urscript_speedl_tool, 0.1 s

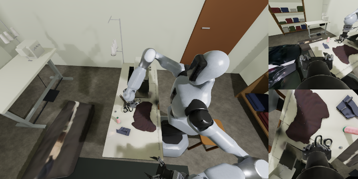R -25 1049 572, 4 98 17, -88 12 -45, 13. L 88 867 53, -72 60 36, 44 -1 90, 90. Camera 1152, 0 80 61, 100 0 0

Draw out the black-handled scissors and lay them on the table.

speedl(in_tool([0.106, 0.045, 0.064, 0.04, 0.03, 0.00]), a=5) # right
rq_move(255) # right
speedl(in_tool([0.000, 0.000, 0.000, 0.00, 0.00, 0.00]), a=5) # left
rq_move(0) # left
